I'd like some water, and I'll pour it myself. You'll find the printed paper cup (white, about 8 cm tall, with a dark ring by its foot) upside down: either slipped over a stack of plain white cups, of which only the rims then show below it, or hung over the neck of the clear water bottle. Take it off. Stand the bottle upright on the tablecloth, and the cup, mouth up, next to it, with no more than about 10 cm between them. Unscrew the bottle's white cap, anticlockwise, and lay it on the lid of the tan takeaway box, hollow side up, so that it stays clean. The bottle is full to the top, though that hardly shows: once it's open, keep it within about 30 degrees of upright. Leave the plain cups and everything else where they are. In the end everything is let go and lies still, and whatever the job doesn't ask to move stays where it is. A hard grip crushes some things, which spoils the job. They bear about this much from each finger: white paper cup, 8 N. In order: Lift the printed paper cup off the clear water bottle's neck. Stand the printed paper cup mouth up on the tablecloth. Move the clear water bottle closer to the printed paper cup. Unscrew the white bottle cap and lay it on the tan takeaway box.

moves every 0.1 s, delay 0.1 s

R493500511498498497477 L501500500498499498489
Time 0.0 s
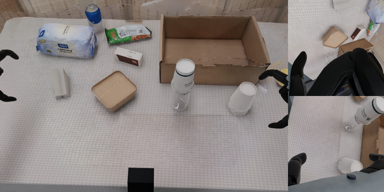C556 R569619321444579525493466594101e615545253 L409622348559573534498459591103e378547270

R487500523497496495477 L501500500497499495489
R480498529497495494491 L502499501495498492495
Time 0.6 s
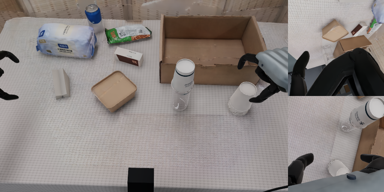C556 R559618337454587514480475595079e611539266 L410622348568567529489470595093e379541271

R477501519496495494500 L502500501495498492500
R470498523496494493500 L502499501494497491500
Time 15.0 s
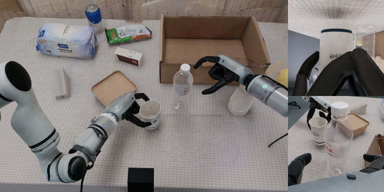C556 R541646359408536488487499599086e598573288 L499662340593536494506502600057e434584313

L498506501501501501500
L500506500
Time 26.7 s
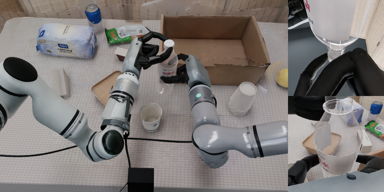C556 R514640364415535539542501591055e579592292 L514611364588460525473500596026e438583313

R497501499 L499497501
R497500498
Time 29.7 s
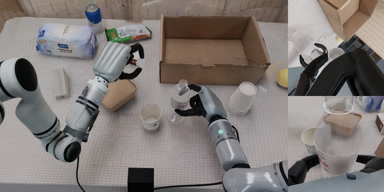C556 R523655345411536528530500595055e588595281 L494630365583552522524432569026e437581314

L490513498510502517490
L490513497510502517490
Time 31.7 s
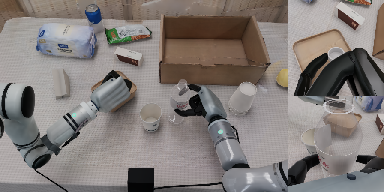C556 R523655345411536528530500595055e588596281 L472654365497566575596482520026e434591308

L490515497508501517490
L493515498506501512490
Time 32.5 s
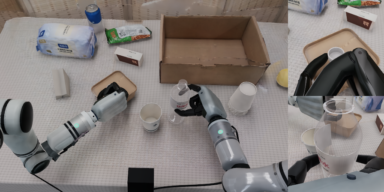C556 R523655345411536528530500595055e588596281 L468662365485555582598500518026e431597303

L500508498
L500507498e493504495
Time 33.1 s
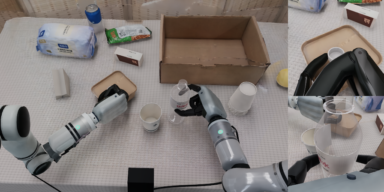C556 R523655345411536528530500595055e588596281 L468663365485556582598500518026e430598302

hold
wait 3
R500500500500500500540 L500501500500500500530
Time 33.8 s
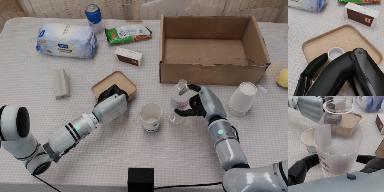C556 R523655345411536528530500595080e588596281 L468664365485556582598500518042e429598302

R500499500501500500507 L501500500500500500506
hold
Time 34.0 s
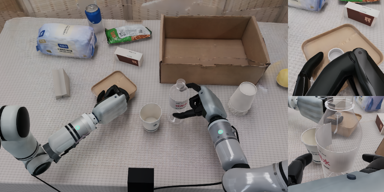C556 R523655345411536528530500595084e588596281 L468664364485556582598500518044e429598302

hold
hold
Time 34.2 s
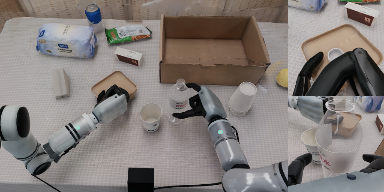C556 R523655345411536529530499595084e588596281 L468664364485556582598500518044e429598302

R504499499 L500495498
R508498498 L501490496
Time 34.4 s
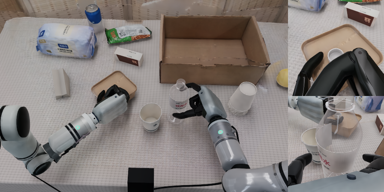C556 R523655345411536529530499595084e588595281 L468664364485556582598501518044e430597302

R517495496 L495481498
R523493493 L489475500
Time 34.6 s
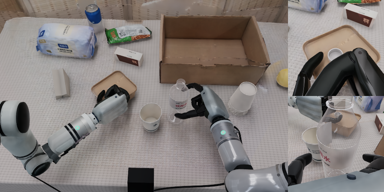C556 R525654344411536529530499595084e590595280 L468661363485556582598501517044e429595304

R523491494 L480478506
R518491495 L477485509e481486505
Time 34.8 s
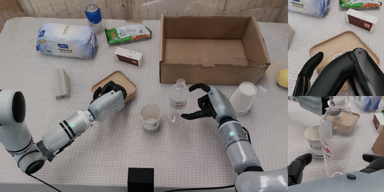C556 R531652343411536529531499595084e594591279 L465656364486556582598500518044e427591307

R513491496 L476490509e481490502
R511493496 L480492507
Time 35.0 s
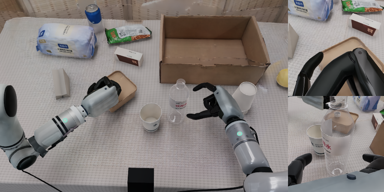C556 R534651342411536529531499595084e596589278 L460653366485556582598500518044e424588308

R507494498 L486494505
R507494498 L489495504
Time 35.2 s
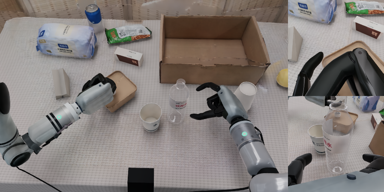C556 R535650341411536529530499595084e597588278 L458652367485556582598500518044e423587308

R506493498 L491497503
R506493498 L492497503
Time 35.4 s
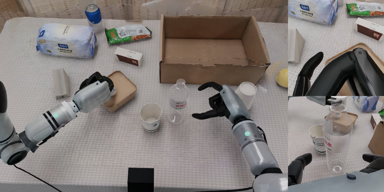C556 R537648341411536529530499595084e599586277 L455651368485556582598500518044e421587308

R505494498 L493498502
R505495499 L493497502
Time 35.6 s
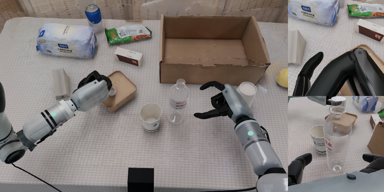C556 R538647340411536529530499595084e600585277 L454651369485556582598500518044e421586308

R505495499 L493498502
R504495499 L494498502
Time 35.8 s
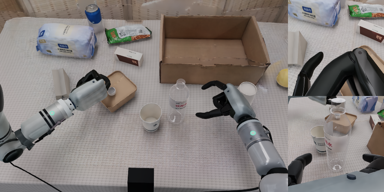C556 R539646340411536529530499595084e601584277 L453651369485556582598500518044e420586308

R504496499 L495498501
R502497499 L497499501
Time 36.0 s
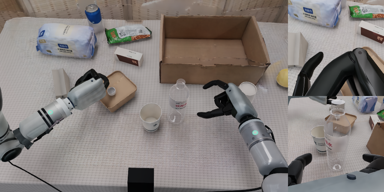C556 R540645340411536529530499595084e601583277 L452650370485556582598500518044e420586308

L498500500
hold
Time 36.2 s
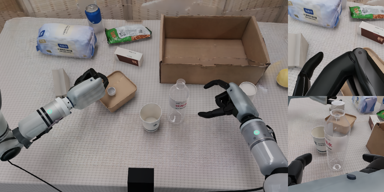C556 R540645340411536529530499595084e601583277 L452650370485555582598500518044e420586308

hold
hold
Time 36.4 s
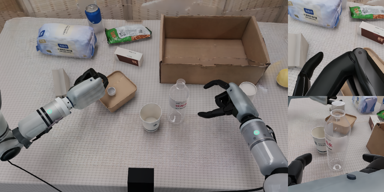C556 R540645340411536529530499595084e601583277 L452650370485556582598500518044e420586308

hold
hold
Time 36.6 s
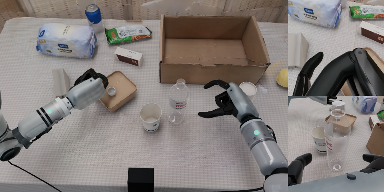C556 R540645340411536529530499595084e601583277 L452650370485556582598500518044e420586308

hold
hold
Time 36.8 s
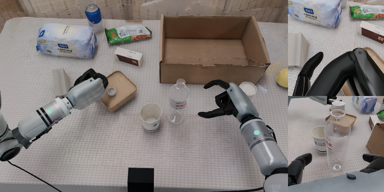C556 R540645340411536529530499595084e601583277 L452650370485556582598500518044e420586308

hold
hold
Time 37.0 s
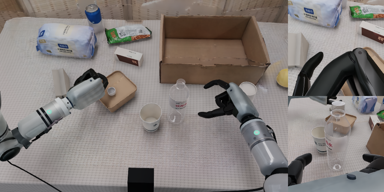C556 R540645340411536529530499595084e601583277 L452650370485556582598500518044e420586308

hold
hold
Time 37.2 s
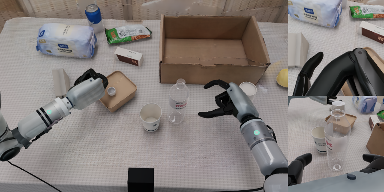C556 R540645340411536529530499595084e601583277 L452650370485556582598500518044e420586308

hold
hold
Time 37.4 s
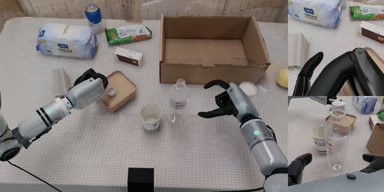C556 R540645340411536529530499595084e601583277 L452650370485556582598500518044e420586308

done
